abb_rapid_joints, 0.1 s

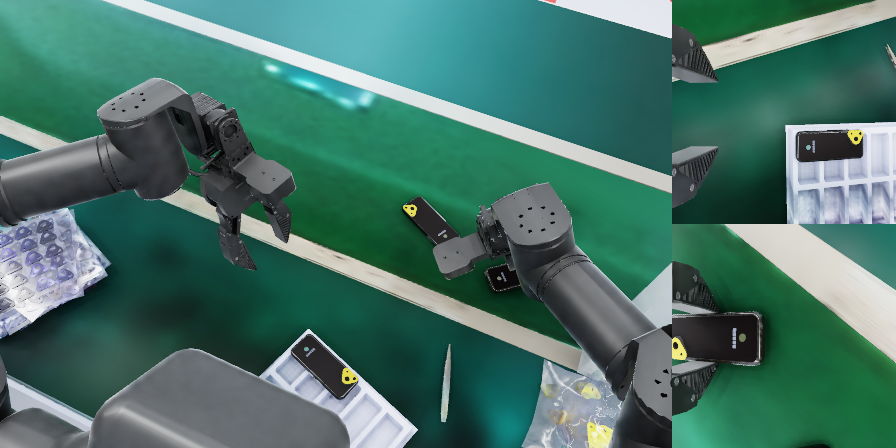R joints -82 -29 103 -70 18 10 74, 603 -204 13, 22 -27 -94, 77 64 0, 46. L joints -66 59 -67 -111 5 30 -85, 410 186 113, -10 -29 -95, -94 33 0, 61. Camera 39 -107 972, 46 21 -86, 42 -91 0
T_ROB_R: MoveAbsJ [-82.2,-29.2,102.8,-69.7,18.4,10.2,73.9], vmax, fine, tool0;
T_ROB_R: g_MoveTo 46.3;
T_ROB_L: MoveAbsJ [-66.0,59.4,-66.7,-110.9,4.9,29.9,-85.1], vmax, fine, tool0;
T_ROB_L: g_MoveTo 61.2;

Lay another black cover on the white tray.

T_ROB_R: MoveAbsJ [-84.7,-32.3,102.6,-76.1,18.7,9.9,75.9], vmax, fine, tool0;
T_ROB_R: g_MoveTo 34.8;
T_ROB_L: g_MoveTo 62.4;
